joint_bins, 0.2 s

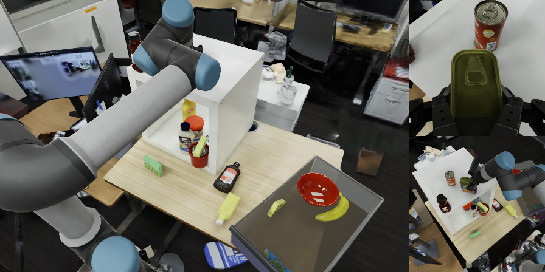R joints -192 -96 90 -111 -66 -40, 576 116 489, 50 32 -81, 55 -83 2, 52. Camera -135 -339 975, 62 32 -71, 46 -89 0

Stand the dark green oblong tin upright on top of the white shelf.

128 129 128 126 127 130 35
